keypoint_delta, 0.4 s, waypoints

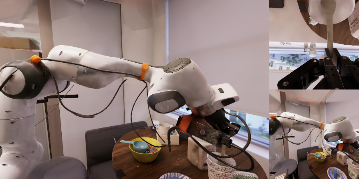R 323 215 453, 63 72 31, -44 0 90, 9. Camera 437, 0 10 100, 100 2 0

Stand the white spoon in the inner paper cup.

R498537500498497510507496493
